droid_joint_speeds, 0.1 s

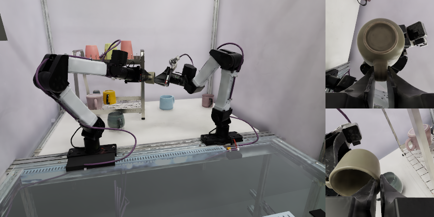R joints 28 84 32 68 -38 41, 278 -16 269, 36 90 24, 85 -21 -49, 5. L joints -45 55 43 -4 2 -95, 223 26 292, 66 -70 -27, 25 -13 96, 15. Camera -824 188 469, 92 -22 -31, -23 -97 0

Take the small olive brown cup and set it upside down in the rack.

[0.10, 0.08, -0.03, -0.14, -0.09, -0.05, 1.00, -0.03, 0.05, 0.13, 0.31, 0.10, -0.02, 1.00]
